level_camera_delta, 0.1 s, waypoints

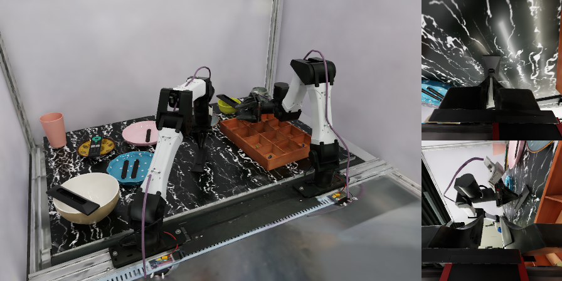R 111 553 1161, -100 1 -8, 1 100 -2, 40. L -37 661 1096, 2 99 15, 100 0 -9, 4. Camera 705, 0 51 86, 100 0 0

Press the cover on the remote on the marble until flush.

R499500500501500500501 L498511498500500500499
